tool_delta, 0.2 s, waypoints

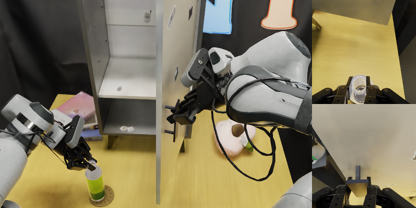R 48 552 595, -63 74 24, 36 0 93, 31. L -226 874 685, 62 78 -5, -5 -2 -100, 27. Camera 1080, 0 65 76, 100 0 0

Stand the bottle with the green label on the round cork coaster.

R501502499499501500470 L502491509502503502499
